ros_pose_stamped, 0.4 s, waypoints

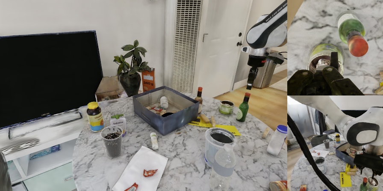R 467 -362 219, -1 -1 -100, -17 99 0, 55. Camera 267 612 584, 65 -61 -44, -69 -72 -2
pose: {position: {x: 0.4675, y: -0.3621, z: 0.2188}, orientation: {x: 0.086, y: -0.996, z: 0.002, w: 0.003}}
gripper: {position: 0.0554}

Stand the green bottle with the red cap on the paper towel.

pose: {position: {x: 0.4655, y: -0.3597, z: 0.1645}, orientation: {x: 0.086, y: -0.996, z: 0.003, w: 0.002}}
gripper: {position: 0.0559}
